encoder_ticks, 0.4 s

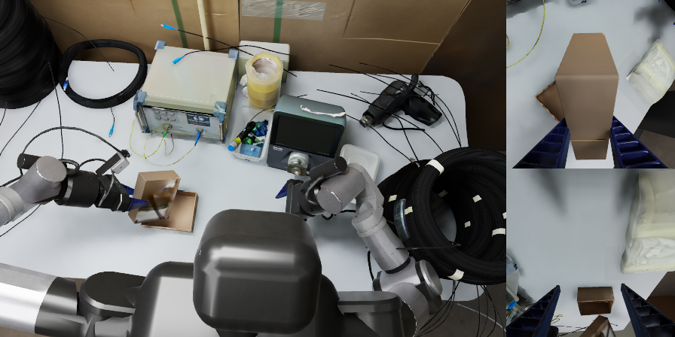R joints -25 -35 21 -115 -60 90 48, 304 -76 124, 3 42 -91, -100 6 0, 74. L joints -49 102 -77 -104 150 40 154, 304 294 178, 18 -62 -76, -67 -65 37, 42. Camera 9 -24 1224, 35 2 -93, 6 -100 0
1763,1650,2284,734,1362,3071,2591,74,1489,3208,1170,861,3759,2503,3798,42

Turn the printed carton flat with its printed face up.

1762,1647,2287,734,1358,3067,2594,74,2168,3074,1841,911,3778,2555,3803,35
